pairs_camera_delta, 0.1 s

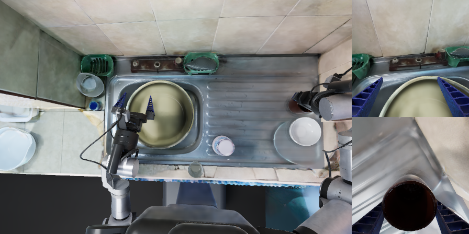R 524 -54 801, 21 -15 97, 85 51 -11, 79. L -155 -84 794, 16 -94 30, 99 14 -10, 103. Camera 896, -8 -7 -99

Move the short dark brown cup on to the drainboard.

R: position x=-2 y=-1 z=-1 grip=-41
